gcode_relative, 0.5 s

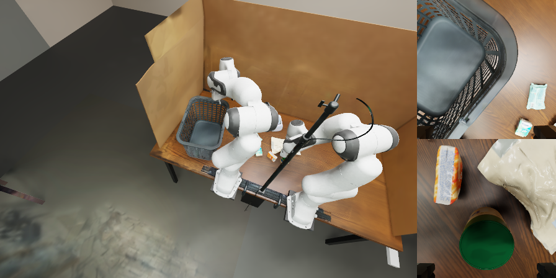R 292 -93 143, -8 -20 -98, 91 -42 2, 78. L 369 419 379, -14 -13 -98, 70 -71 0, 77. Camera -515 193 1300, 50 20 -84, 37 -93 0

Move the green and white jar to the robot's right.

T1 G91 G1 X-1.2 Y-3.9 Z-19.2
T2 G91 G1 X0.0 Y0.0 Z0.0 A0.0 B0.0 C0.0 S78.0
